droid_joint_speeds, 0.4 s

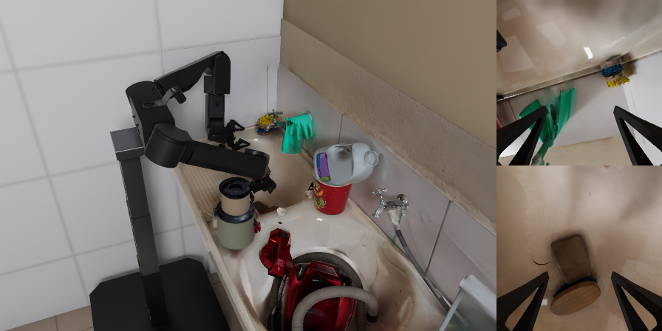R joints -61 -4 115 -42 -50 26 33, 465 62 87, 14 16 -98, 98 10 16, 94. L joints -81 -163 16 114 -13 -39 -80, 450 226 331, 94 0 -34, 10 95 29, 99. Camera -212 -1445 1393, 31 76 -56, 93 -38 0

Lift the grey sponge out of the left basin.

[0.30, -0.16, -0.05, 0.61, 0.44, 0.06, -0.53, 0.05, 0.00, 0.00, 0.00, 0.00, 0.00, 0.00, 0.00, 0.01]
